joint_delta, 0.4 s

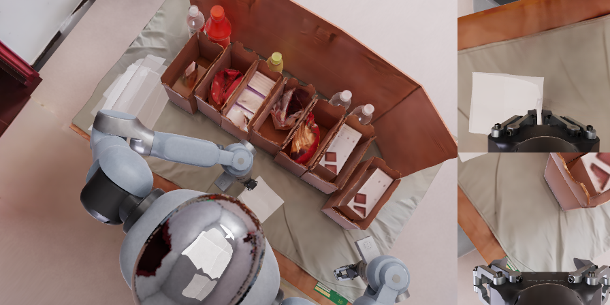R joints -86 50 38 118 -49 -41 -87, 231 -360 176, 1 0 -100, 87 -50 0, 103. L joints 46 -57 35 -96 76 -34 55, 237 41 21, -2 -23 -97, 9 97 -23, 9. Camera 71 -4 1472, 15 12 -98, 63 -78 0

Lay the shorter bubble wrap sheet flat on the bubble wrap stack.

R500500500500500500500501 L494506487436448501577491
